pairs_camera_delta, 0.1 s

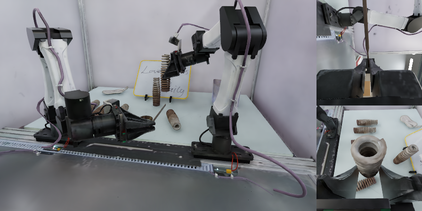R 33 -144 878, -93 19 32, 24 -35 91, 47. L -23 51 523, 92 -13 37, 3 -92 -39, 4. Camera 403, 0 -93 -36

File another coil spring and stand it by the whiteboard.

R: position x=+14 y=-4 z=+39 rotation rx=+3.3 ry=+8.4 rz=+3.7 grip=-45 | L: position x=-22 y=+23 z=-21 rotation rx=+1.9 ry=+5.1 rz=+3.8 grip=-4
